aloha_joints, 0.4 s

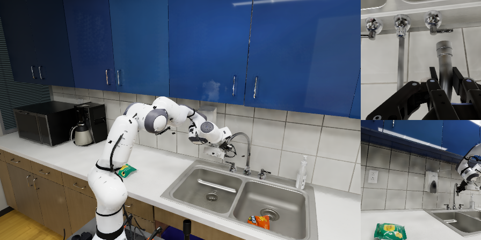R joints -26 24 8 -105 63 174 -73, 728 -303 240, 75 -13 -65, 17 99 0, 25. Camera -575 -641 837, 85 44 -29, 46 -89 0
[-0.454, 0.413, 0.136, -1.831, 1.099, 3.045, -1.283, 0.29]

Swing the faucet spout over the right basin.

[-0.535, 0.398, 0.157, -1.842, 1.149, 3.026, -1.354, 0.29]
